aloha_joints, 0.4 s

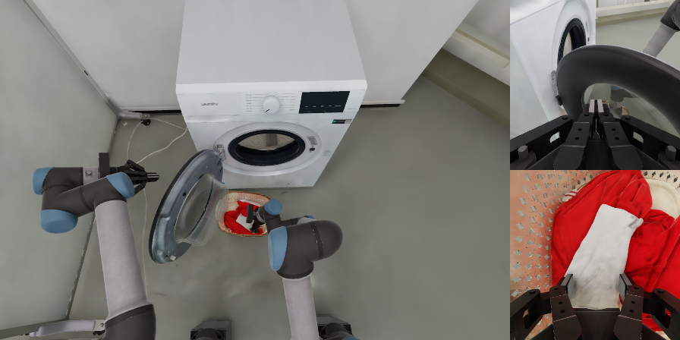R joints -171 -33 106 -162 -69 -74, 530 61 66, -6 35 -93, 99 -11 -11, 51. L joints -158 -74 78 -82 -149 104, 567 390 673, 22 -84 -50, -97 -25 0, 1. Camera 224 58 1468, 41 -1 -91, -4 -100 0
[-2.763, -1.293, 1.370, -1.438, -2.604, 1.812, 0.01, -2.983, -0.573, 1.842, -2.834, -1.202, -1.283, 0.60]

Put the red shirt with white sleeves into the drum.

[-2.763, -1.293, 1.370, -1.438, -2.604, 1.812, 0.00, -2.977, -0.561, 1.835, -2.842, -1.201, -1.279, 0.60]
